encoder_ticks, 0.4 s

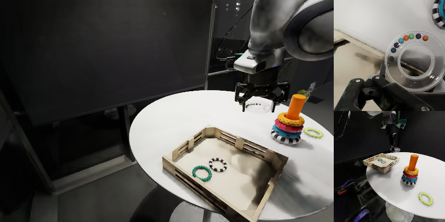R joints -7 12 17 -123 -22 131 -105, 553 57 177, 4 -22 -98, -75 -65 12, 82. Camera 283 556 444, 77 -42 -47, -50 -87 -4
1972,2179,2243,643,1796,3542,854,82

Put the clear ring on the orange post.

1874,2021,2167,501,1862,3645,642,61
